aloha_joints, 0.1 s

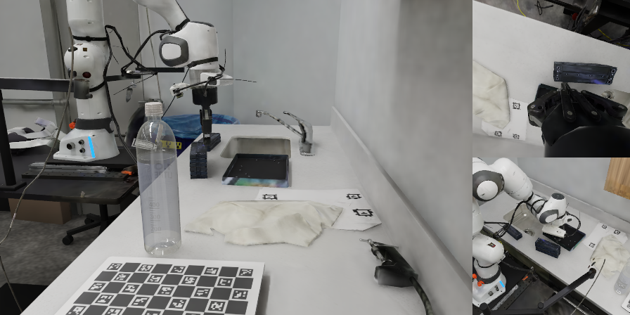R joints 11 1 -30 -148 1 150 -34, 425 -152 113, 1 -1 -100, -24 97 -1, 5. Camera 635 -1264 387, -10 95 -28, 99 11 -1
[0.195, 0.015, -0.532, -2.574, 0.017, 2.623, -0.588, 0.06]

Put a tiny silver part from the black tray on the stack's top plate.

[0.184, -0.041, -0.545, -2.641, -0.025, 2.627, -0.523, 0.00]
